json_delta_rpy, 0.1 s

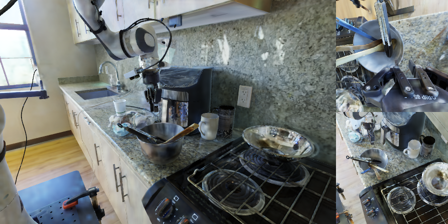R 522 175 191, -7 -22 -97, 13 97 -22, 32. Camera 134 -414 420, 59 74 -33, 78 -62 -1

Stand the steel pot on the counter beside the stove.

{"arm": {"position": {"x": 0.0, "y": 0.3, "z": -0.2}, "rotation": {"roll": 0.0, "pitch": 0.1, "yaw": 0.1}}}
